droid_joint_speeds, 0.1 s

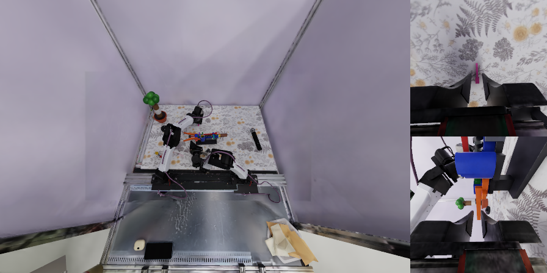R joints 75 131 54 76 73 91, 269 104 96, 100 3 1, 1 1 -100, 22. L joints -27 136 110 -25 -8 -11, 530 59 35, 62 -16 -77, -24 -97 1, 28. Camera -175 -4 972, 50 0 -87, 1 -100 0

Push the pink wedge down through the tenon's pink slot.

[0.00, 0.00, 0.00, 0.00, 0.00, 0.00, 0.77, 0.00, 0.07, -0.01, 0.07, 0.00, 0.00, 0.70]
